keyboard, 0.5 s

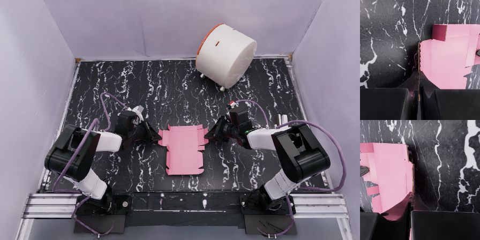R 112 932 478, -59 65 48, 72 70 -5, 1. L -102 943 477, 60 62 51, 71 -70 2, 1. Camera 966, -1 86 51, 100 1 0

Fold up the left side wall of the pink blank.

R> f2 x1 L> x1
